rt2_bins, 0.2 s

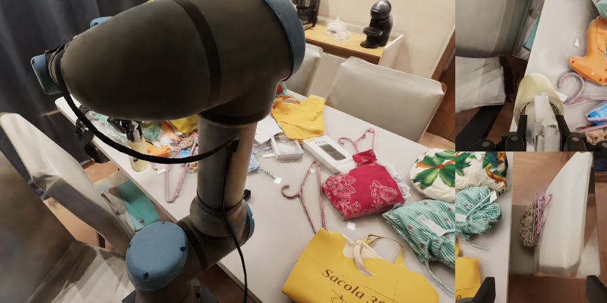R 369 -352 419, 47 2 -88, 1 -100 -2, 88. L 185 690 185, 0 0 -100, 97 26 0, 30. Camera -119 -4 707, 55 54 -64, 70 -71 1

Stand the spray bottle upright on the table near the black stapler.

0 128 128 128 128 128 128 0 136 106 146 129 128 102 255
